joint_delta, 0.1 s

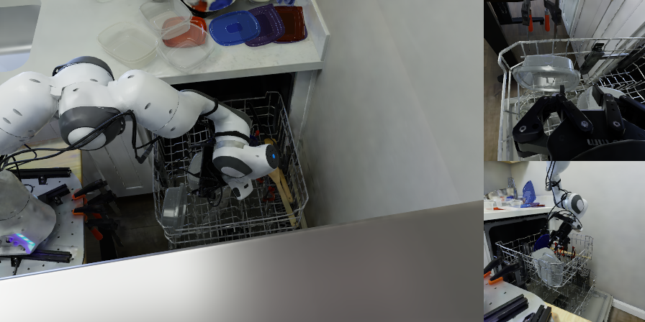R joints -1 54 -2 -89 19 101 1, 493 50 -194, -63 32 -71, 30 94 15, 55. Camera 481 -606 903, 14 54 -83, 97 -25 0

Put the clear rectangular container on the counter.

R491561506596508439522499
